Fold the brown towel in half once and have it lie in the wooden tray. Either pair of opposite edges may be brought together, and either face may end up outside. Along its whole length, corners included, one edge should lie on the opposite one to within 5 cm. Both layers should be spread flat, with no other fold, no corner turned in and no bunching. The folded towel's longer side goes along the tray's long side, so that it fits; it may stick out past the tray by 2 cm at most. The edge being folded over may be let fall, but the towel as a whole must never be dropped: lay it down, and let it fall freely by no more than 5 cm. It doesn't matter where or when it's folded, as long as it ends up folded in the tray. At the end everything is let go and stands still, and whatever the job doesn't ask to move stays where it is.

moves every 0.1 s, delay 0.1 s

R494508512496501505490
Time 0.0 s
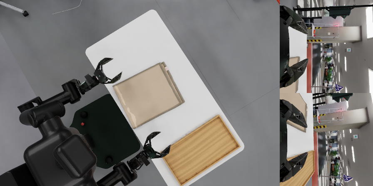C586 R547816211579506561560505420095e424797124 L476802321582495557557499418094e347791243

R488516523493502510490
R488508524496502508491e511502496
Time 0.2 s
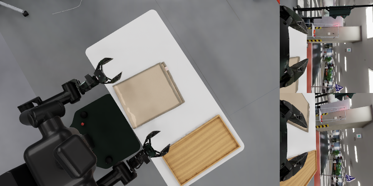C586 R546819213580513559559504419092e424797125 L476802321582495557557499418094e347791243

R490509523495502507486e518504494
R487517526492501509489
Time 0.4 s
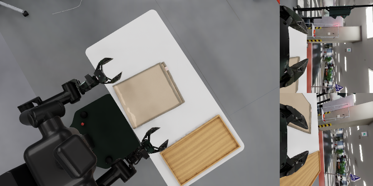C586 R544823218580522555556504417083e426798125 L476802321582495557557499418094e347791243

R489510523495501507492
R491511521495501508487e518508508
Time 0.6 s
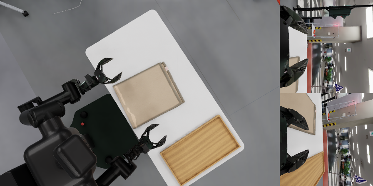C586 R541826222579528554555504417077e428799126 L476802321582495557557499418094e347791243

R491519522493502511490e524510511
R493510519495501507492
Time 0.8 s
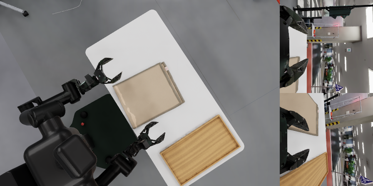C586 R539832226577540550553503415069e432801129 L476802321582495557557499418094e347791243

R493511519495502507487
R491522520492503510489e519509524
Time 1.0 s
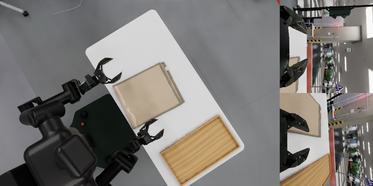C586 R537834228576545547551502414065e435803133 L476802321582495557557499418094e347791243

R494514518496501507492e523507512
R497513515495500506488
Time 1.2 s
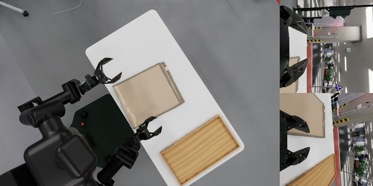C586 R536838232574551544550503413059e437804136 L476802321582495557557499418094e347791243

R495521512493502509491
R494517516495502508493
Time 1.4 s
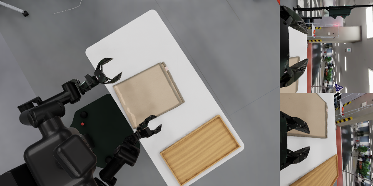C586 R534843235570559540549501413051e440805141 L476802321582495557557499418094e347791243

R497514511496502506491e518503511
R497514508497501505493e521502503
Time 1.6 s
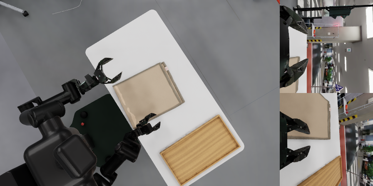C586 R532846237567564537547502412048e443806145 L476802321582495557557499418094e347791243

R501512504497500503495
R499510504498500503500
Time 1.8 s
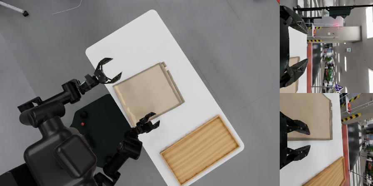C586 R533849238566566536547500412044e446806146 L476802321582495557557499418094e347791243

R499507504498501502500
R500506503498501502500e517500498
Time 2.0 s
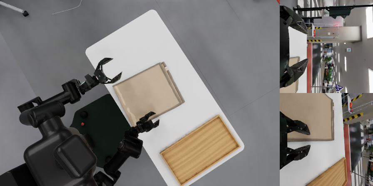C586 R532851238565568534547500412043e447806147 L476802321582495557557499418094e347791243

R499506503498501502500e521500495
R502506502498500501500
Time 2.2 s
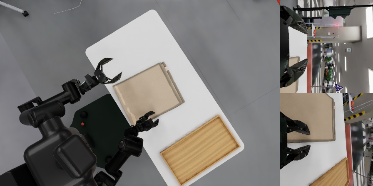C586 R532852239564569533546500411043e450806147 L476802321582495557557499418094e347791243

R499506504499500502500
R499504502
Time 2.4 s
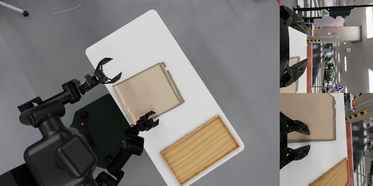C586 R532853239563571532546500411043e452806147 L476802321582495557557499418094e347791243

R501501501e513499495
Re513499494
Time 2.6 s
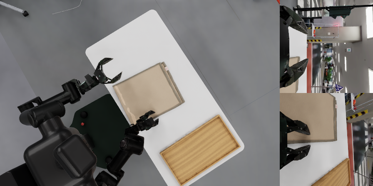C586 R531854240563571532546500411043e452806147 L476802321582495557557499418094e347791243

R502499500
hold
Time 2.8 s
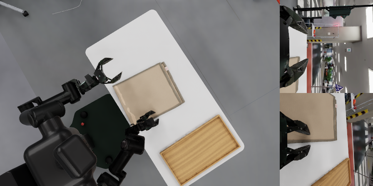C586 R532854240563571532546500411043e454806146 L476802321582495557557499418094e347791243

hold
hold
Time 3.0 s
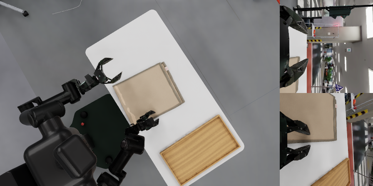C586 R532854240563571532546499411043e454806146 L476802321582495557557499418094e347791243

hold
hold
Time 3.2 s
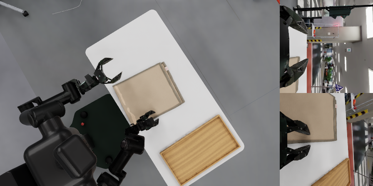C586 R532854240563571532546500411043e454806146 L476802321582495557557499418094e347791243

hold
R501502499
R502505497
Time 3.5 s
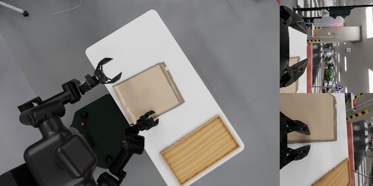C586 R532854240563571532546500411043e455806146 L476802321582495557557499418094e347791243

R502506497499500500500e514498490
R500507498e517498489
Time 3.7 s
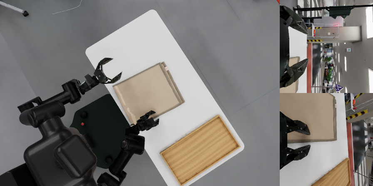C586 R532855239563571532545500411043e457806144 L476802321582495557557499418094e347791243

R502507499
R500506500
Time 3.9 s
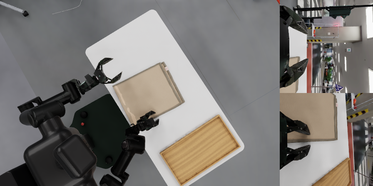C586 R532856239563571532545499411043e459805143 L476802321582495557557499418094e347791243

R500506500
R500507500e513497492
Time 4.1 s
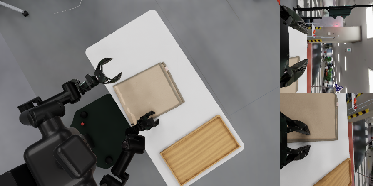C586 R532857239563571532546499411043e460805142 L476802321582495557557499418094e347791243

R500507500e516497491
R500508498
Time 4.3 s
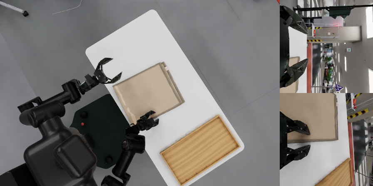C586 R533858239563570532545500411043e462805141 L476802321582495557557499418094e347791243

R500500500500500500500
R500500500
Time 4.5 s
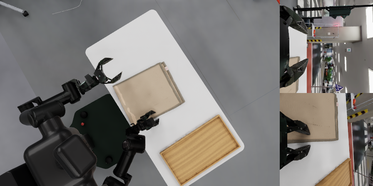C586 R533858240563570532545500411043e463805141 L476802321582495557557499418094e347791243

hold
hold
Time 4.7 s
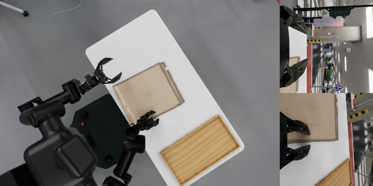C586 R532858240563570532545500411043e463805141 L476802321582495557557499418094e347791243

R501501499500500500460
R501501499500500500460
